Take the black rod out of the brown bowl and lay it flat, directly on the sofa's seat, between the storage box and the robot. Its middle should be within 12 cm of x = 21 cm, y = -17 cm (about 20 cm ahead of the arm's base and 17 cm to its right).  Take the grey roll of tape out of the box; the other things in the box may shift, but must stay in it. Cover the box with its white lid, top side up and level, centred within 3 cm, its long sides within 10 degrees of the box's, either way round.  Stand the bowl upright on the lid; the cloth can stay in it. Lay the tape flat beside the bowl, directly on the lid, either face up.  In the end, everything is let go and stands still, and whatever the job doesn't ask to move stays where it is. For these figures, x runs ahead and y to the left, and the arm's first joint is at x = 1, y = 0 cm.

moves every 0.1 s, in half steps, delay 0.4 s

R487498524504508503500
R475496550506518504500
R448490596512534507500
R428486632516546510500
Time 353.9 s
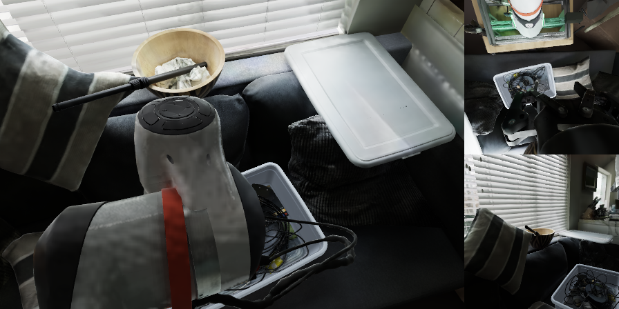C558 R484637281490598484403487479087e531555181

R414480659519554511500
R409480672517558512500
R408482677517560512500
R406482678515560513500
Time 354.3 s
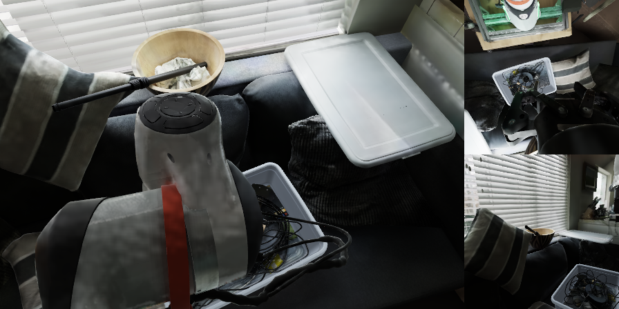C558 R479637291485599494402484489087e528553185

R407484680515560513500
R404482679516560515500
R403482682519560516500
R405484681519558516500
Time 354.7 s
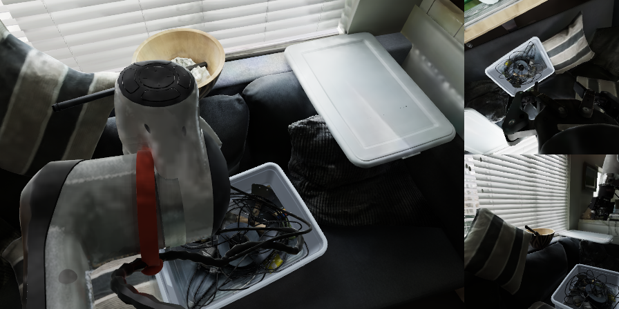C558 R467634315479597512404478515087e521547197

R408486684519558513500
R411490685519558513500
R414504685519558513500
R416518686519558516500
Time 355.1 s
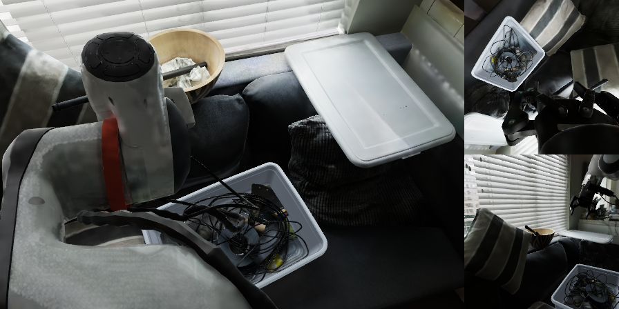C558 R455631336478594527413468537087e514544212

R423540686519556517491
R427556686519554517491
R431574684519552517486
R432584683519552516494
